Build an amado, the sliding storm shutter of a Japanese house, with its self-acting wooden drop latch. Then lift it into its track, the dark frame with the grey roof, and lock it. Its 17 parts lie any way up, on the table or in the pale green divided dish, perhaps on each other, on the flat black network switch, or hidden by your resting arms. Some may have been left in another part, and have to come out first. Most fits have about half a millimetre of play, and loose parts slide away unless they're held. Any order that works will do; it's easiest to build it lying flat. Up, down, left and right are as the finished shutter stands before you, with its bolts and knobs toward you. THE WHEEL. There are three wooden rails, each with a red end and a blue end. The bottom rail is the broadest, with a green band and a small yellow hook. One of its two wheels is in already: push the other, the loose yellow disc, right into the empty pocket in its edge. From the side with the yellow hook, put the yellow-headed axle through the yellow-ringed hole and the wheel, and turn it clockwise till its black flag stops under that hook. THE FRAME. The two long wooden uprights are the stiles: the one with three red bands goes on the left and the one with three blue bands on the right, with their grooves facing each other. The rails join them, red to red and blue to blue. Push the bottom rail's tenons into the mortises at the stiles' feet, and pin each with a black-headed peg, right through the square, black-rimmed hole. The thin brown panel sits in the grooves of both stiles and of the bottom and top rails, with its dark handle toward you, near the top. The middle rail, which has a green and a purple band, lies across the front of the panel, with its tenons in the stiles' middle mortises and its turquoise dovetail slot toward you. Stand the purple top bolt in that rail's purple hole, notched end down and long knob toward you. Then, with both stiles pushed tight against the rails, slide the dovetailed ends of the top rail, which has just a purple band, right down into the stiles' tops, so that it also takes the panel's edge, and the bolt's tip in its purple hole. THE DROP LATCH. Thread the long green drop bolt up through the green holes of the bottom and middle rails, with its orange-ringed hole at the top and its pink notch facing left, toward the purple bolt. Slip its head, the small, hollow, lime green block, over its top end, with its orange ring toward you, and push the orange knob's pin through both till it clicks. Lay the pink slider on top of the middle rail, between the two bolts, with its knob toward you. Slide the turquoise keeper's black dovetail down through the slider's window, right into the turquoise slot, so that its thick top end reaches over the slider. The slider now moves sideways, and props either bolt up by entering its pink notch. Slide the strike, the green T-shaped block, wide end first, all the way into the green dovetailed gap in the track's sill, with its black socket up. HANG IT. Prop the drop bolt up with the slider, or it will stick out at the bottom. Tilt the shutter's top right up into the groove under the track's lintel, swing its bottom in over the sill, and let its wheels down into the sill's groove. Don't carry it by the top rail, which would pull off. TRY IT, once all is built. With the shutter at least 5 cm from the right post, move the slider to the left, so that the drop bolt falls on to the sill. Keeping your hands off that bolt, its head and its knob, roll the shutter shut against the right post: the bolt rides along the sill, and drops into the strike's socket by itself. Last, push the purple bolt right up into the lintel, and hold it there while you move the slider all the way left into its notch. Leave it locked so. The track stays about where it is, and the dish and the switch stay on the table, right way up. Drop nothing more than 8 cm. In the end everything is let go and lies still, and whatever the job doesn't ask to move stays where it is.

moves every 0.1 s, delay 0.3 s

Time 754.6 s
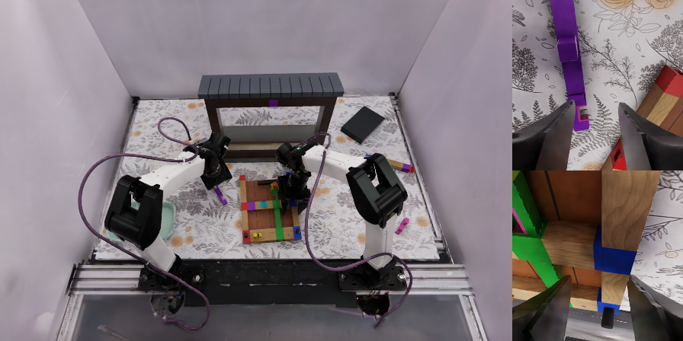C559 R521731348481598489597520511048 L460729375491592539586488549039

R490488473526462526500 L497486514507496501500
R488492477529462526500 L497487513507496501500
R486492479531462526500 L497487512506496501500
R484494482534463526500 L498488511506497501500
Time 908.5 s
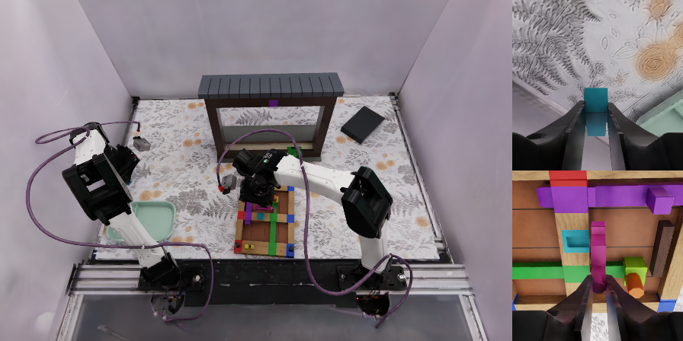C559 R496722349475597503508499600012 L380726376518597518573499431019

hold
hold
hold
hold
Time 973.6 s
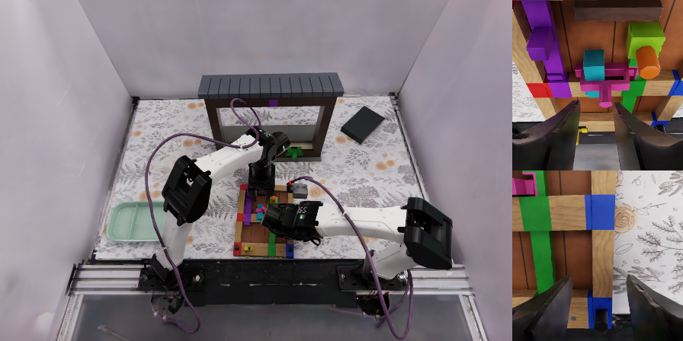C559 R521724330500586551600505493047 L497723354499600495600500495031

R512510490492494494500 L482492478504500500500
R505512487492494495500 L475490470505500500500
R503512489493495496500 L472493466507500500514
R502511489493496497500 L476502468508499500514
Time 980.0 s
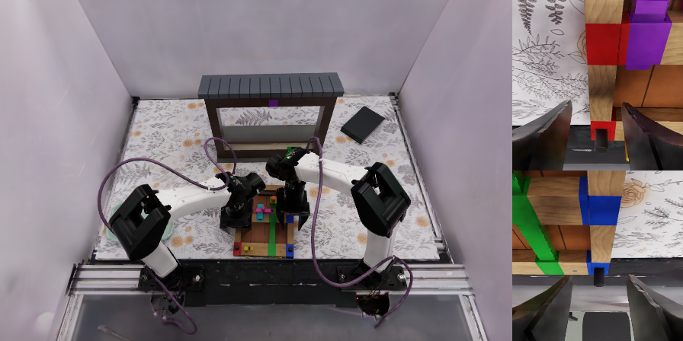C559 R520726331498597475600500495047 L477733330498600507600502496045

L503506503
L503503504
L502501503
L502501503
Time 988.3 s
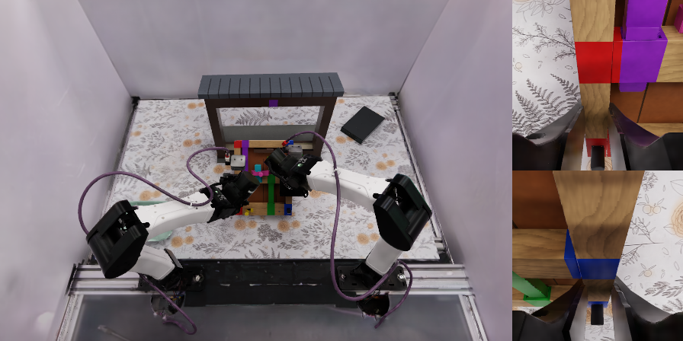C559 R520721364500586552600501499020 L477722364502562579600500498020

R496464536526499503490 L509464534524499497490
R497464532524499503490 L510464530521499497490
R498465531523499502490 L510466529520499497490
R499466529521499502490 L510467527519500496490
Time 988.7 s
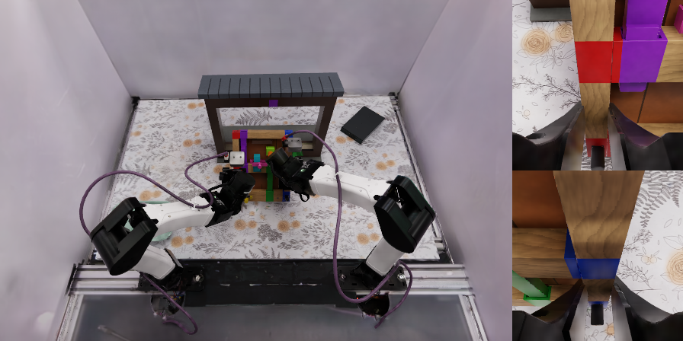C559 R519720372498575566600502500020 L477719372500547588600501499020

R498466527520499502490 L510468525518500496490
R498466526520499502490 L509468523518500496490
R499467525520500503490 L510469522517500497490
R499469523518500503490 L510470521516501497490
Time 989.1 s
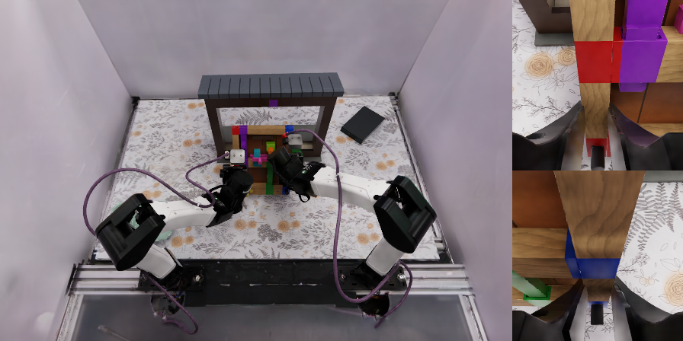C559 R519718377498568573600502501020 L477718377499538593600501500020

R499469520516500503490 L510471518514501497490
R498469517514499502490 L509471515512501496490
R498471515513499502490 L509472512511501496490
R498472513512499503490 L509474511510501497490
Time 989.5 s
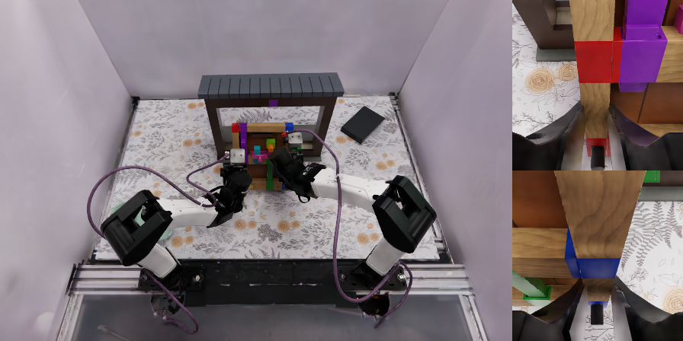C559 R519717380498563578600502501020 L477717380499531595600501501020

R498473512512500503490 L510474511509501497490
R499473512511500503490 L510475511509501497490
R499475511510500502490 L510476510508501496490
R498478510509500502490 L509479509507501496490
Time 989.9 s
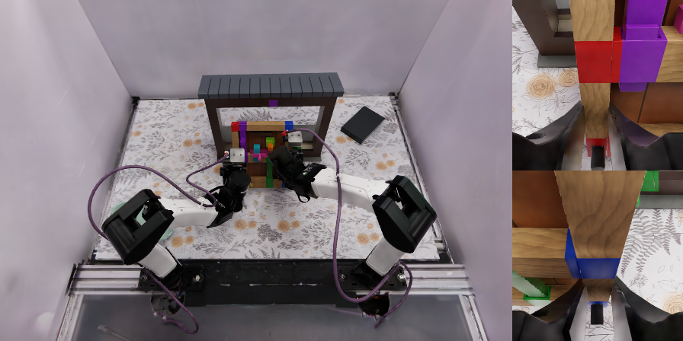C559 R519716381498561579600502502020 L477716381499529596600501501020

R497484508507500503490 L508484507505501497490
R496490506505500503490 L506489505503501498490
R495495503502500503490 L506494502
R494498502501500503490 L505498501
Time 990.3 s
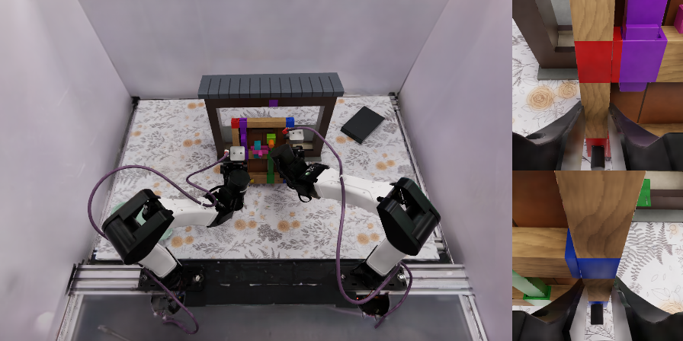C559 R520711383498556583600501502020 L477712383499523597600500501020

R495499501 L504500500
R495500500 L504500500500501497490
R495500500 L504500500
R495500500 L504500500
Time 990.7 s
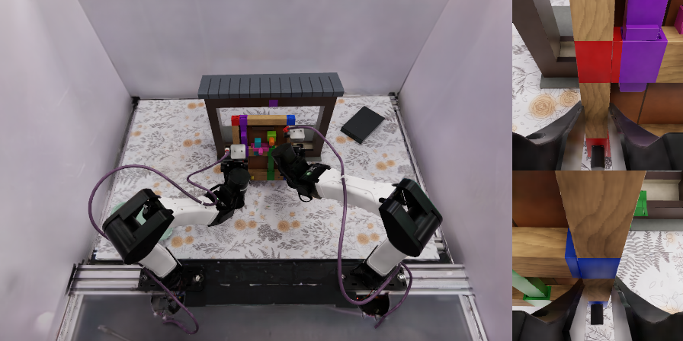C559 R520710384498554584600501502020 L478710384498521598600501502020

R495500500 L503500500
R495500500 L503500500
R495500500 L503500500
R496500500 L503500500
R496500500 L503500500
R496500500 L503500500
R496500500 L502500500
R498501506 L503500504
R500503512 L503501509500500499490
R499503517 L503501514
R498502521 L502499518
R496499524 L501497518
R495495525 L500494519
R494493521501498501490 L499492514503499499490
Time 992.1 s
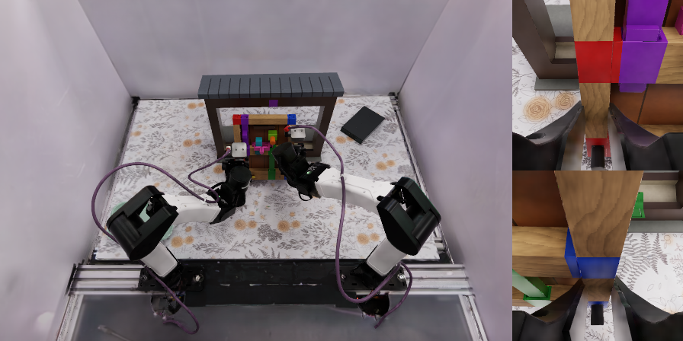C559 R521711385499554584600501501020 L479711386499522597600500501020

R495493519502498501490 L500491514503499499490
R495493518501498502490 L499491512503499500490
R496494518501498502490 L499491514503499500490
R495494516501498502490 L500491510503499500490
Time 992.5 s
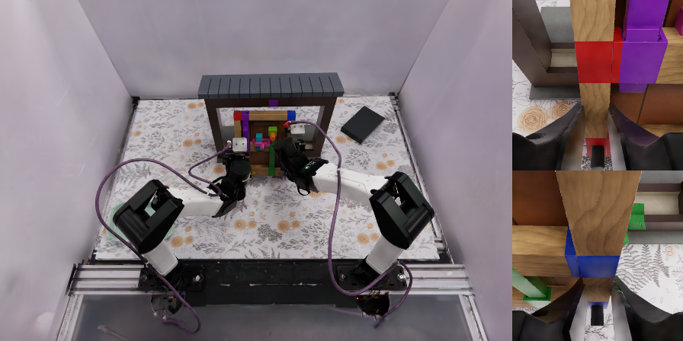C559 R521712390499554584600501500020 L479712391499524597600500501020

R495494515501498502490 L500492509503500500490
R495494515501498502490 L499492510503499500490
R495494517501498502490 L499491512503499500490
R495493518501498502490 L499491512503499500490
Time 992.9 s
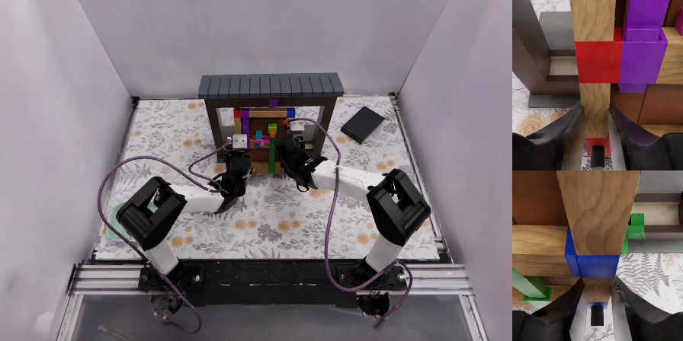C559 R521712393499554584600501500020 L479713394499524597600500501020

R495493514501498502490 L499491508503499500490
R495493511501497502490 L498491505503499500490
R496494508501498502490 L499491503503499500490
R496494508 L499491503503499500490
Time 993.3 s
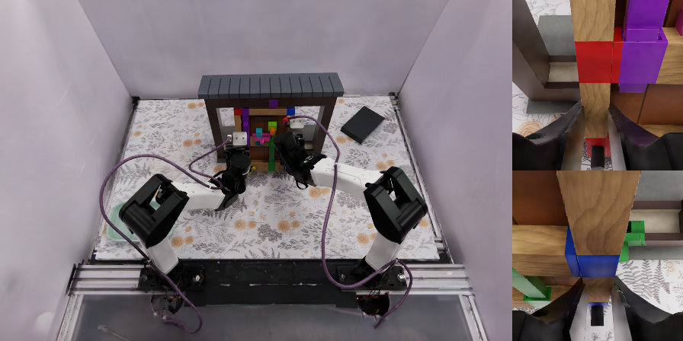C559 R521712396500554584600501500020 L479713396499524597600500501020

R496494508 L499491503503499500490
R496494508 L499491503503499500490
R496494507 L499492502
R497496505 L500494501
R497497503 L500496500
R497499501 L499497500
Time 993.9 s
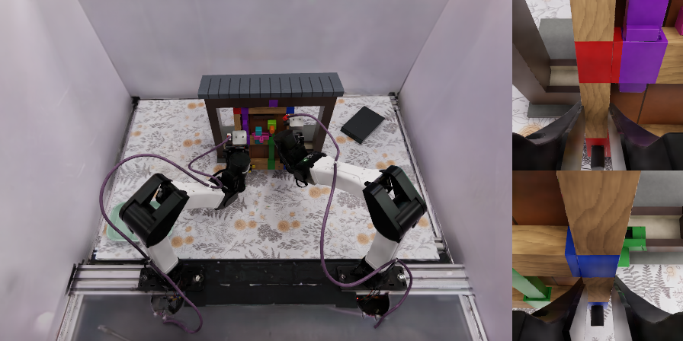C559 R521712397499553585600501501020 L478712397499523597600500502020

R497499500 L500498500
R498499500
R498499499
hold
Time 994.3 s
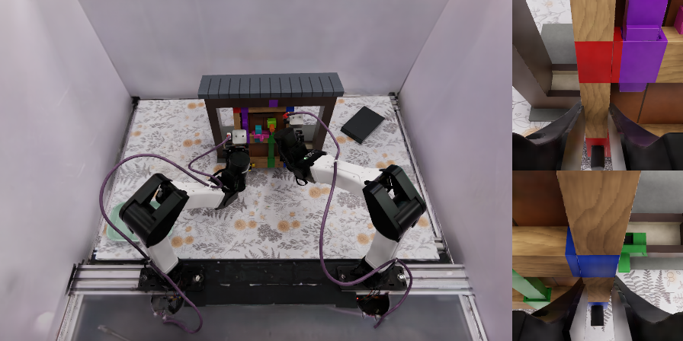C559 R521711398498553585600501501020 L478711398498522598600500502020

R498497500 L500496499
R497493500501500502490 L499493500502501500490
R497494500 L499494500
R498495499 L500495499
R498495499 L500496499
R498496499 L500496498
R498496499 L500496498
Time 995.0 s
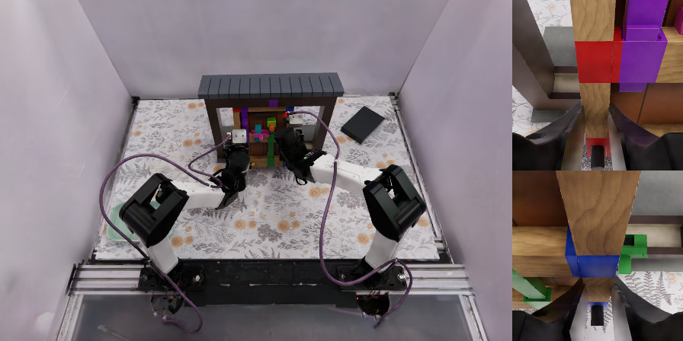C559 R520710398498552585600501502020 L478710398497521598600500503020

R498496499 L500496498
R498496499 L500497498
R499497498 L500497498
R499498498 L501499498
R500499498 L501501498
R500499498 L501501498
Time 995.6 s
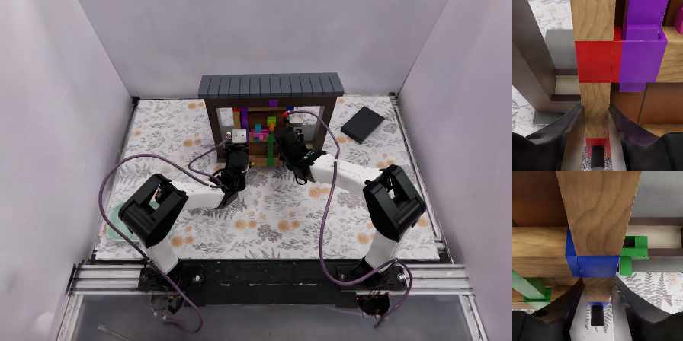C559 R520710399498552585600502501020 L478709398497520598600501503020

R500496498 L501499499
R501493498500500499490 L502498499500502497490
R501491499501500499490 L502496501
R501489500 L502495502501501498490
R501489502503500499490 L502494504503501498490
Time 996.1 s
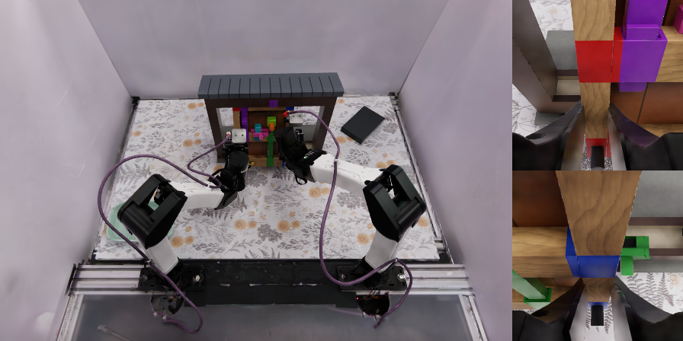C559 R520710399497552585600503501020 L477709398498520598600501502020

R501489504505500499490 L502495505504501498490
R501488506506500499490 L502494507505501498490
R502488507507500499490 L503494508506500498490
R502489506506500499490 L503495507505500498490
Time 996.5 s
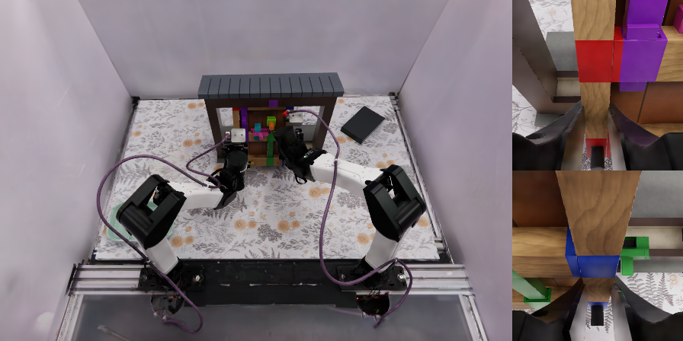C559 R520709399497552585600503501020 L477708398498519598600501501020

R503491505505501498490 L504497506504500497490
R504493503504501498490 L505500505502500497490
R504494503504501498490 L505500504502501497490
R504494503504501498490 L505500504502500497490
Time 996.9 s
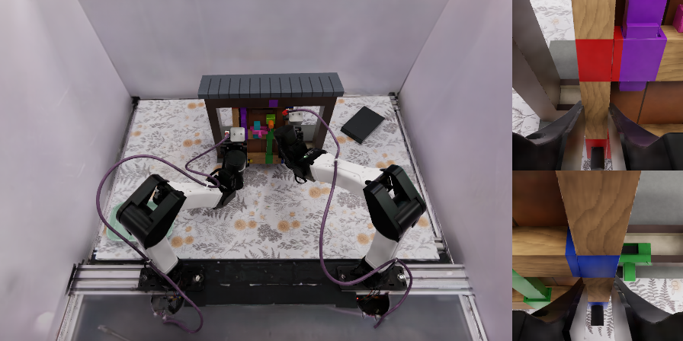C559 R519708400496550587600504502020 L477706399498516599600502501020

R504494503504501498490 L505500504502500497490
R504494502503501498490 L505501504502500497490
R503496501 L504501503
R502497500 L503501501
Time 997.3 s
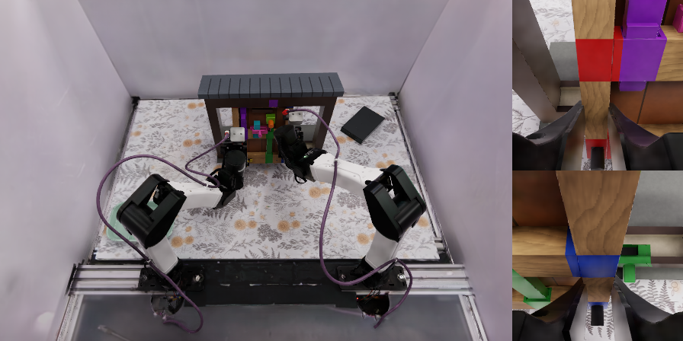C559 R519707400497549587600503502020 L477706399498515599600501501020

R501498499 L502501500
hold
hold
hold
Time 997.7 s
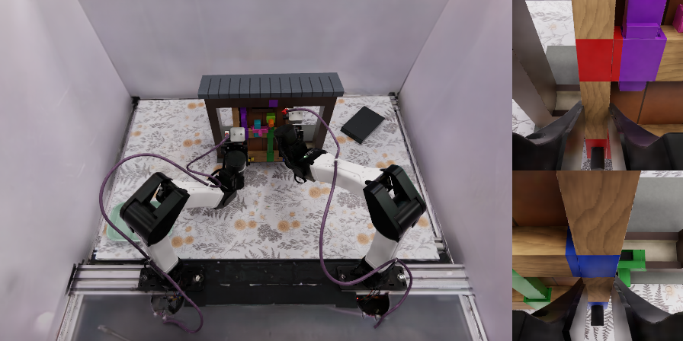C559 R520706401498548588600501502020 L477706400499513599600499501020

hold
R500499502502500501490 L502501502501501500490
R500499504503500501490 L501500505502501500490
R500499507505500501490 L501500508504501500490
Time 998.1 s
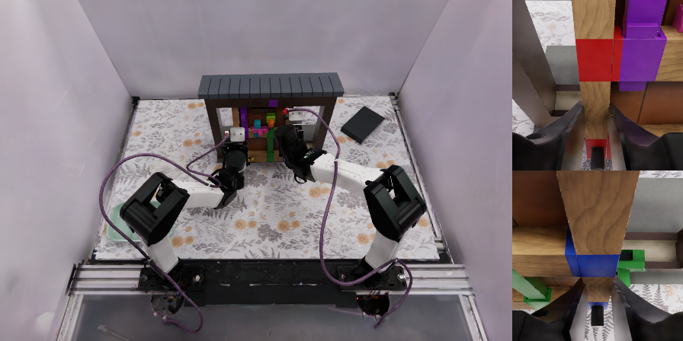C559 R520706401498547588600501502020 L477706400499513599600499501020

R499498509506500501490 L501499509505501501490
R499496509506500501490 L500496510506501501490
R498494510506500502490 L499493509506501502490
R496495508504500502490 L498493507504501502490
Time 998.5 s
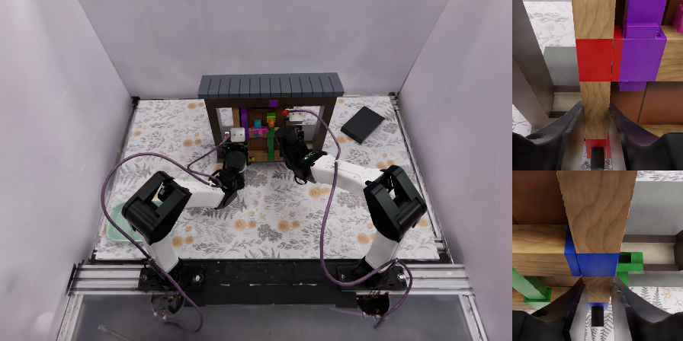C559 R520706401498545589600500502020 L478707401499512599600498501020

R496497507503500502490 L498494506503500503490
R496498505 L498496505502500503490
R496499505 L498496505
R496499505 L498497504
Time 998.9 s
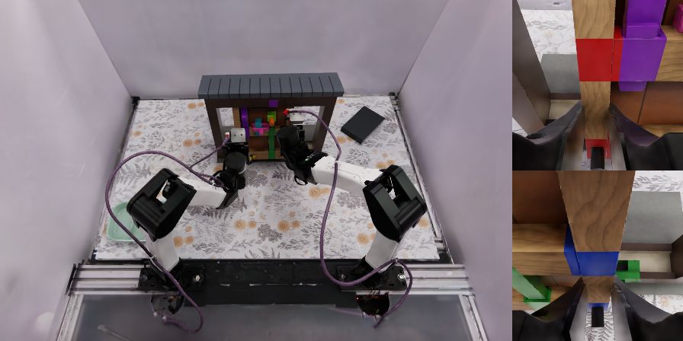C559 R521705403498542591600500502020 L478706402499508600600497501020

R496499504 L498497504
R496500504 L498498504
R496501504 L498499503
R496501503 L498499502
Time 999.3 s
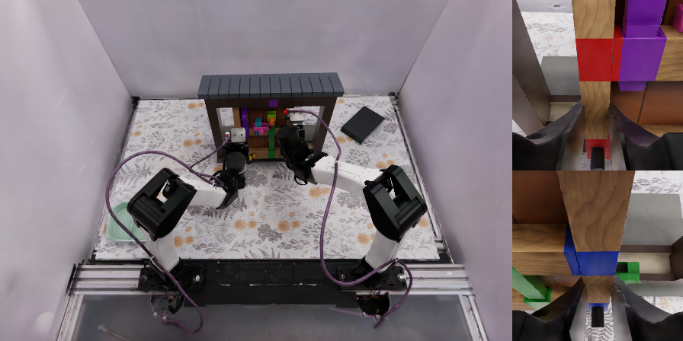C559 R521705403498541591600500502020 L478706403499507600600497501020

R497500503 L499499501
R497500502
R498500502
R498500502
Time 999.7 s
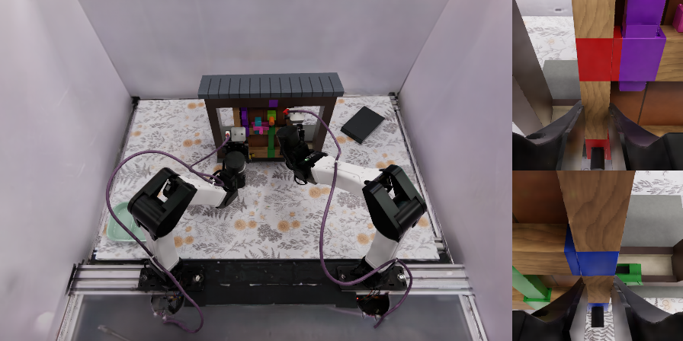C559 R520705403498540592600501502020 L478705403499506600600499501020

R499500501
R499500501
hold
hold
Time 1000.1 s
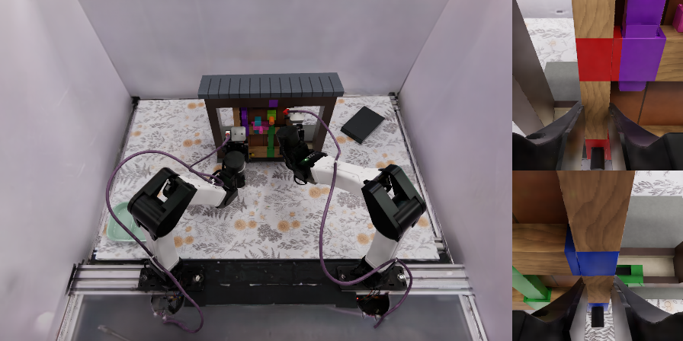C559 R520705404498540592600502501020 L478705404499505600600500501020

R499502503501499500490 L500502502501501500490
R498503506503499499490 L500501505503500500490
R498503509505499499490 L500501508505500500490
R499502510506499499490 L501501510506501499490
R499502510506499500490 L501501510506501499490
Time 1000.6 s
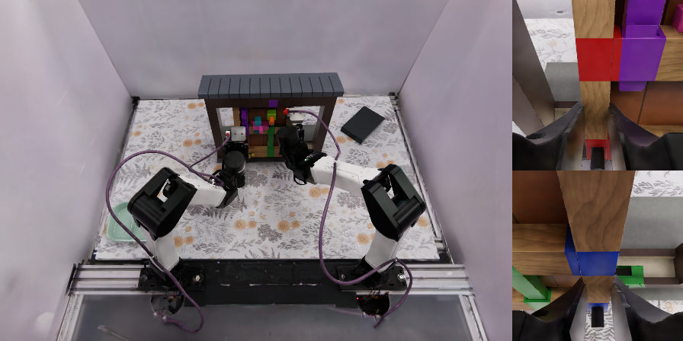C559 R520705404498539592600502501020 L478705404499504600600500501020

R500502509506498500490 L502501509506501499490
R500502508507498500490 L502501508506501499490
R500502507507498500490 L503500507506501499490
R500502506507498500490 L503500507505502499490
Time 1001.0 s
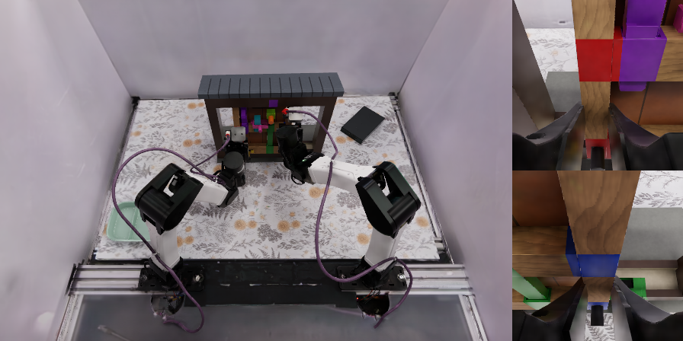C559 R520705407499534594600501500020 L477705407498499600600500502020

R500502506506498500490 L503501506505502499490
R501502503504498500490 L503501504503502499490
R501502501503498499490 L504501502502502499490
R501502499 L504501500
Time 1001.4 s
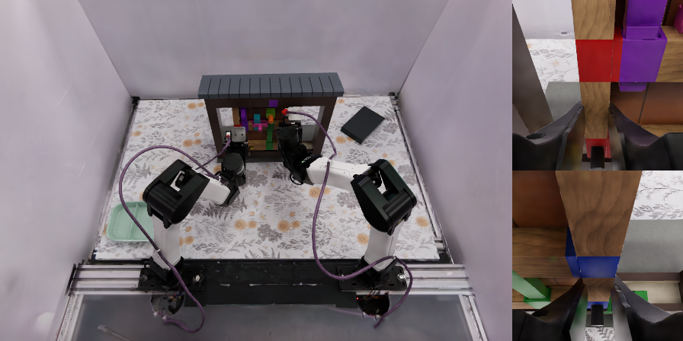C559 R519705410499528596600502501020 L477705410497492600600500503020

R501503498 L504501499
R501503498 L504501499
R501503498 L504501499
R501503497 L504501499
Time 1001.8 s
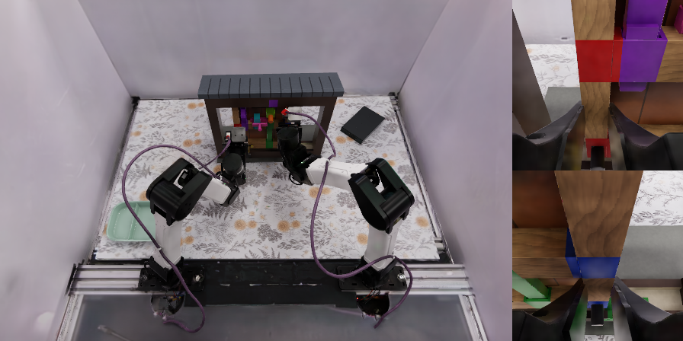C559 R519705411499527596600502501020 L477705411497490599600500503020

R501503497 L504501499
R502504498 L503502499
R503505498 L503503499
R503506498 L503505499
R503507497 L503506499
R502509497 L503507499
R502510496 L502509498
